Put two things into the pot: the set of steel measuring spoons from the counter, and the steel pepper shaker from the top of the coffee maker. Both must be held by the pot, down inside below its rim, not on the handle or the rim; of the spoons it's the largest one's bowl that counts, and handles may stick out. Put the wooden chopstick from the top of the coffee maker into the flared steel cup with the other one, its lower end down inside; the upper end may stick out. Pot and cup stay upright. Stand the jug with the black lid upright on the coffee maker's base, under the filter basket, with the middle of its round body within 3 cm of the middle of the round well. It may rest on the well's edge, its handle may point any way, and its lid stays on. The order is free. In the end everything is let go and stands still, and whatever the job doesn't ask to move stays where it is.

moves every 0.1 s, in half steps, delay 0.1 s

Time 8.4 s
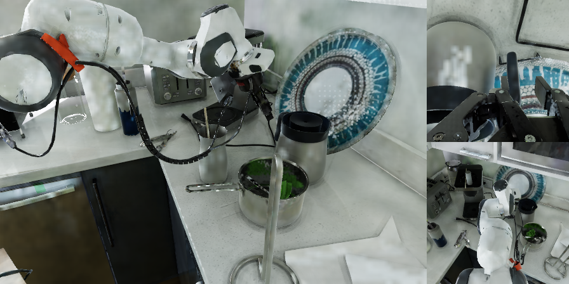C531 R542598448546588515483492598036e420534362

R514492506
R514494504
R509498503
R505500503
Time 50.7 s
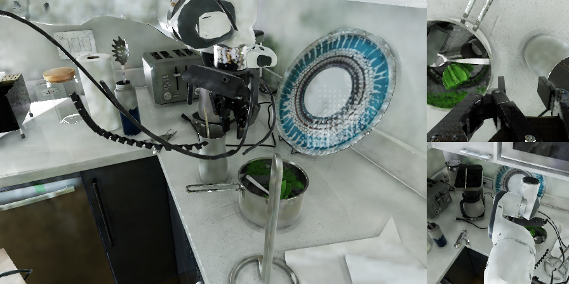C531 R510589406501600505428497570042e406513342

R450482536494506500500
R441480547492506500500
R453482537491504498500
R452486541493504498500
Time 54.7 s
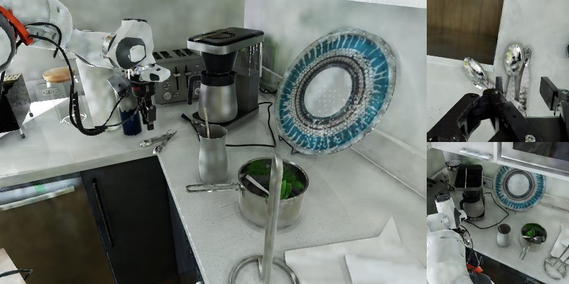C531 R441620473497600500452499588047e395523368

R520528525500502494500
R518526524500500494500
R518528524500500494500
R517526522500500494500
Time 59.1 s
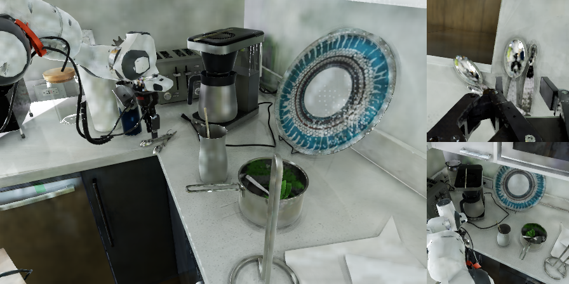C531 R443630475499600497452502588047e396528372

R511532524506498498500
R511532524506498498500
R511528524506498498500
R511530522506498498500
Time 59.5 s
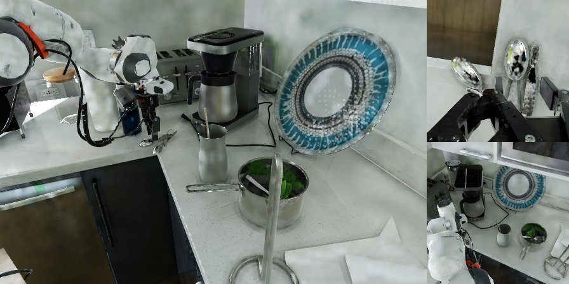C531 R444632475499600497452502588047e397529373

R511530522506498498500
R511532522506498498500
R511534522506498498500
R509536522506498498500
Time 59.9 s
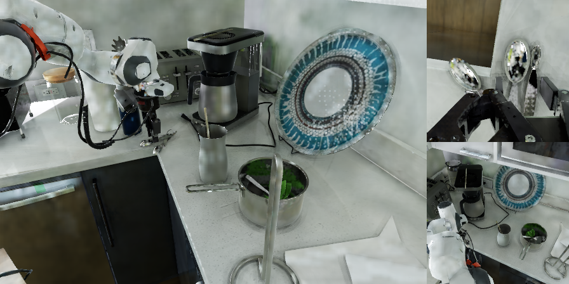C531 R444634476499600497452502588047e397530374

R508536521506498498500
R508536521506498498500
R508536521508498498500
R508540521506498498500
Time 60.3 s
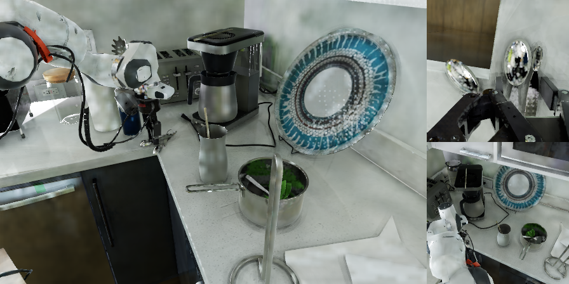C531 R444636476499600497452502588047e397530374

R508546519506498498500
R507544517
R500500500500500500500
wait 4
R500498500
R500498500500500500460
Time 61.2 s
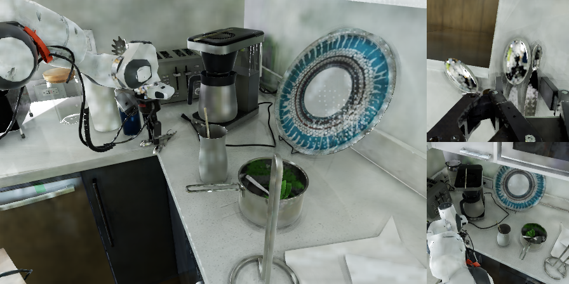C531 R444636476499600497452502588047e397530374

R500498500500500500460
R500500500500500500460
R500502500500500500465
R500502500500500500473
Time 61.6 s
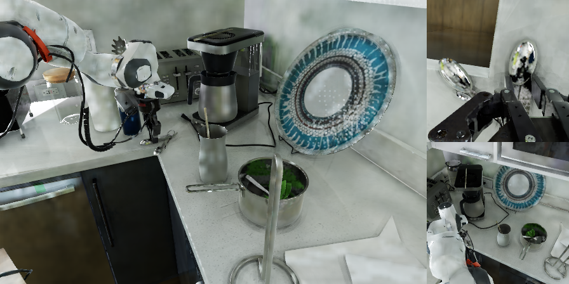C531 R444636476499600497452502588025e397530374

R500502500500500500477
R500502500500500500477
R500502500500500500477
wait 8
R500472500
R500442500
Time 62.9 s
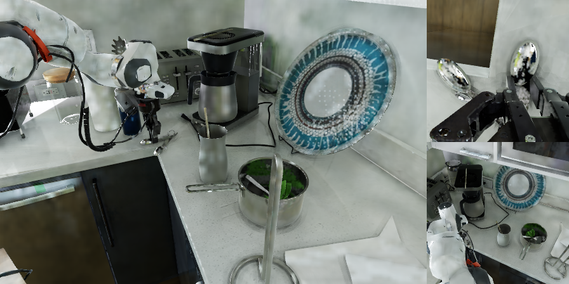C531 R444636476499600497452502588023e397530374

R500402500
R501370504
R504350499502504499490
R507346494501508498490
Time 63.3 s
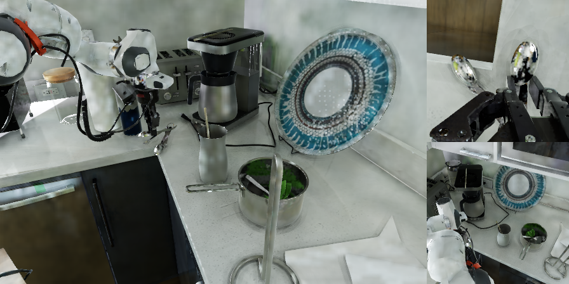C531 R444625475499600497453502588023e396527371

R514348477499518498490
R521352465499528496490
R531358449499538496490
R538362437498546494490
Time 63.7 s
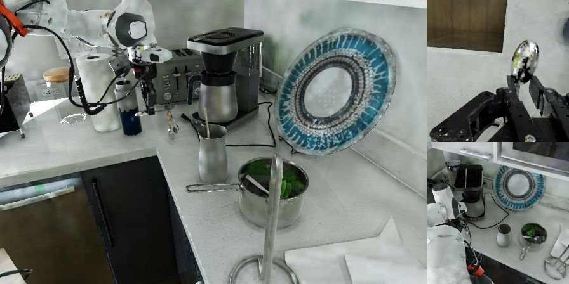C531 R446603471500600496462503592023e394521366

R541366427498552494490
R542370423498554494490
R546378422498554492490
R552386422498554492490
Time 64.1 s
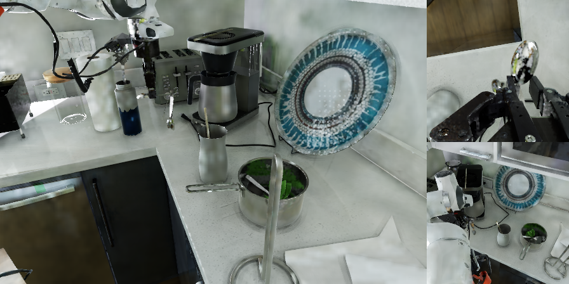C531 R453583459501600495487505599023e393515358

R560400422497554490490
R569412421497554488490
R571432429497550488490
R571446437497544488490
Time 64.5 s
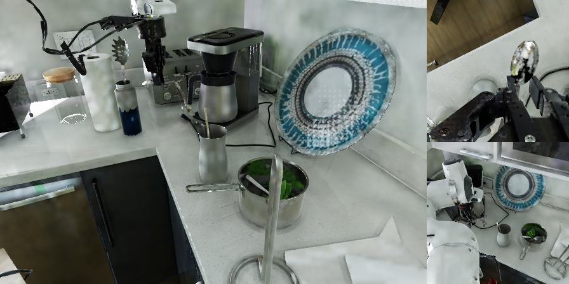C531 R462569445504600492516507598023e392512353

R564458448497538490490
R565468452497536488490
R569474450497534488490
R571476450497534488490
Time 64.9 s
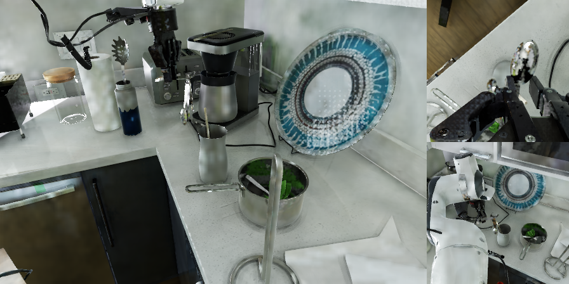C531 R472564435506599489536508593023e394511350

R575482449497534488490
R577486450496534487490
R580492453496532487490
R562494471497524490490
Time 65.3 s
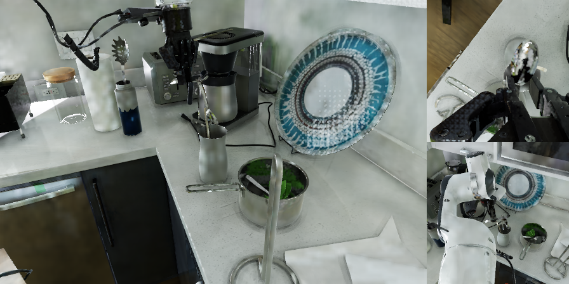C531 R483563425509598485553508585023e396511349

R567500474497522490490
R574506474497522488490
R587508468496524487490
R575506480497520488490
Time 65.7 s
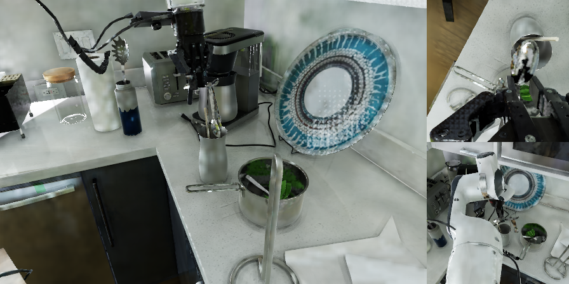C531 R491564417511598481564508577023e398512349

R580510483498518486490
R587514483498518486490
R594520480497520484490
R584516488498516486490
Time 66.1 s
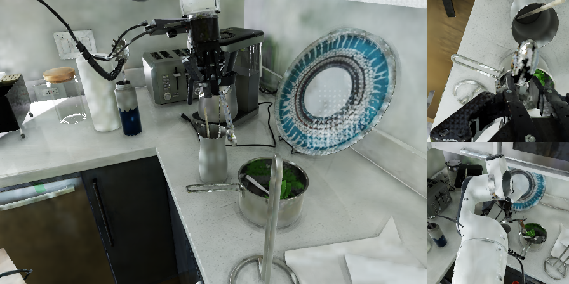C531 R500567410512597477572508569023e401514350

R586522487498516486490
R588524488498514486490
R595528484498516486490
R585522490499512488490
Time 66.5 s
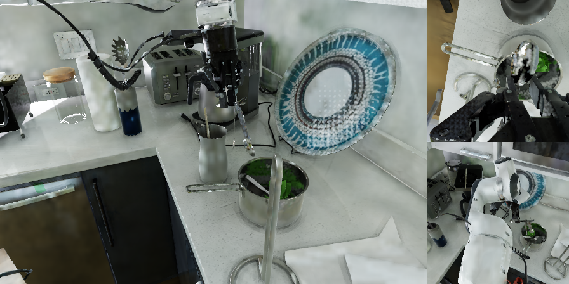C531 R510571404513596474579506561023e405516352

R586526489499512488490
R587526491498512486490
R586526493499510488490
R580524495499510488490
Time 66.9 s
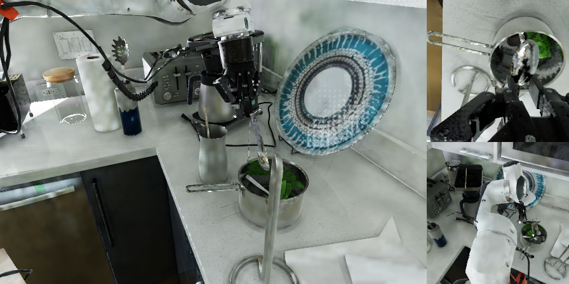C531 R519576398514594470583505555023e409520354

R566516504499506490490
R559512508501504489490
R553508511502504491490
R549506511502504491490
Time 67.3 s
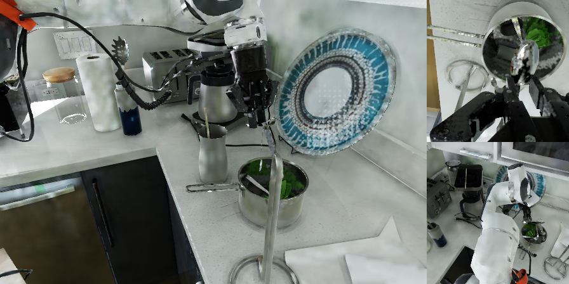C531 R526579395515593467586504551023e413524356

R547506511502502493490
R543508510502502493490
R539508511502502493490
R537506512503502495490
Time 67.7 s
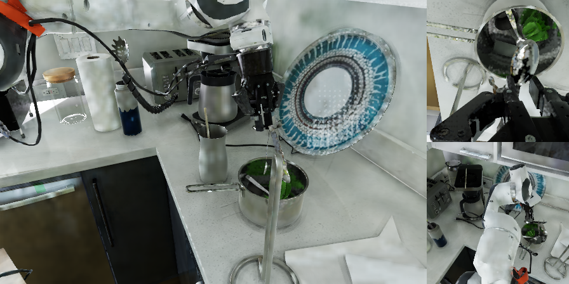C531 R529581393515593466587503549023e416526357

R537506514503502495490
R534504515505500494490
R528504517505500494490
R522502518505498496490
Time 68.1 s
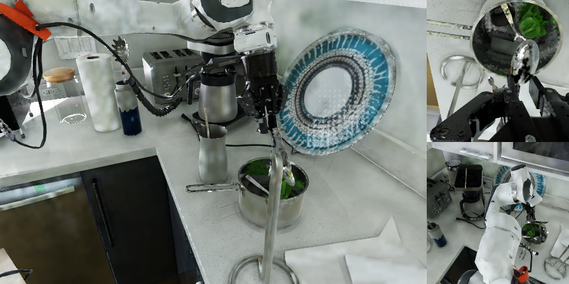C531 R531582392516592465588503547023e417528357

R521500521505498496490
R521498521505498496490
R521500521505498496490
R518502518
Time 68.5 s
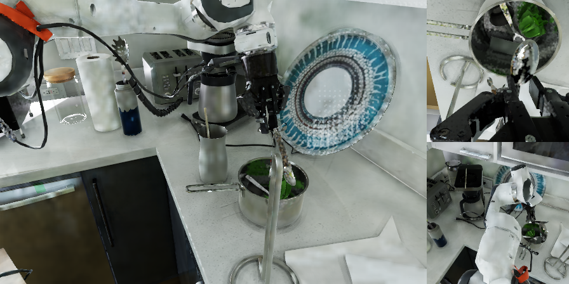C531 R532581393516592465588502547023e418528357

R514502513
R509502508
R506500505
hold
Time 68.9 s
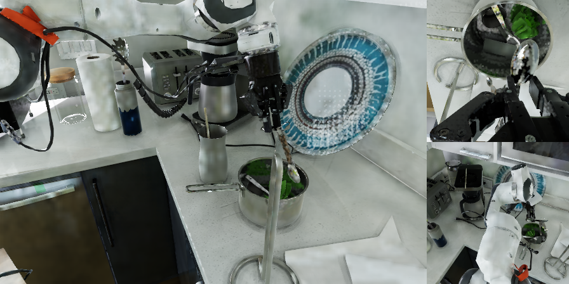C531 R534582394518593467588500547023e419530358

hold
hold
R496500499
R496500499
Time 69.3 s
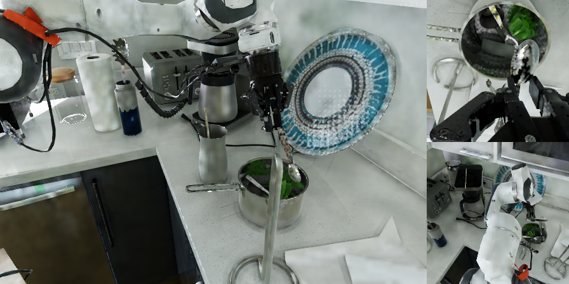C531 R535582395518593467588500547023e419530358

R495500497
R495500497
R497500497
R497500497
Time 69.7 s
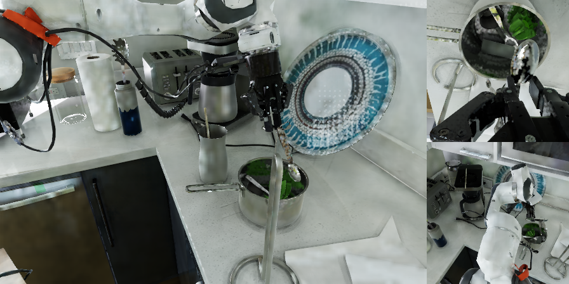C531 R535582395518593467588500547023e419531358

R497500497
R495500497
R495500497
R495500497
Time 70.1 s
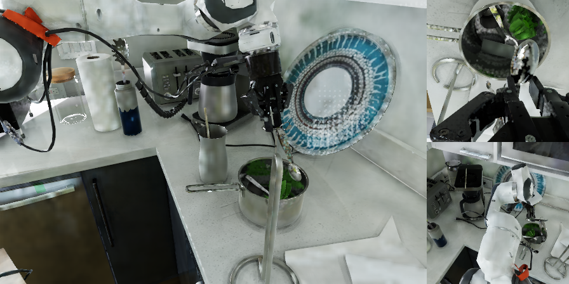C531 R535582395518593467588500548023e419531358

R495500497
R495500497
R495500497
R495500497
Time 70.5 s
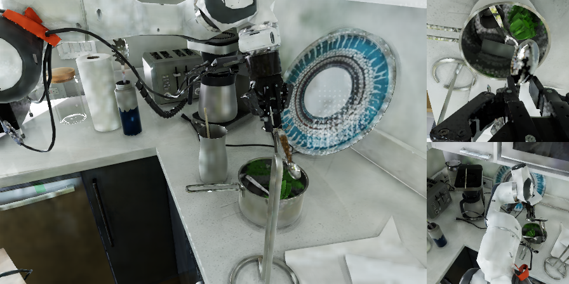C531 R535582395518593467588500548023e419530358

R496498499
R496498499
hold
hold
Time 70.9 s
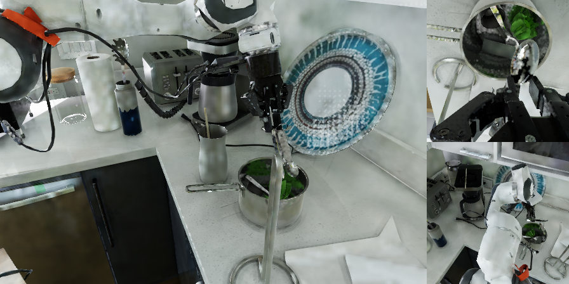C531 R534582395518593467588500548023e419530358

hold
hold
hold
hold
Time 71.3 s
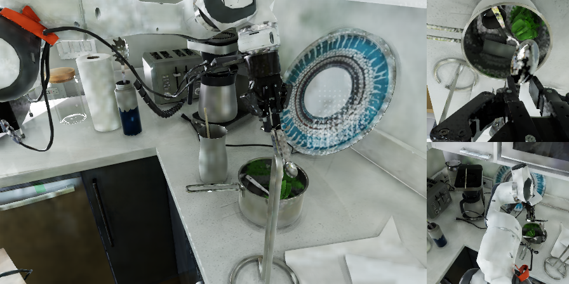C531 R534582395517593467588500548023e419530358

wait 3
R504524499
R502550499498500499490
R504576499
R503592497496500495490
R503588489494502493490
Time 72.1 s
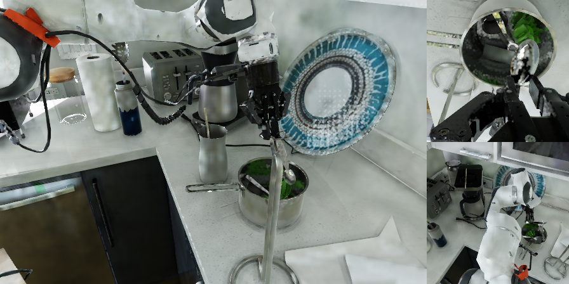C531 R534589395517593467587502549023e419530358

R503580482494504493490
R501568477496504493490
R505554474496504493490
R506534477498504492490
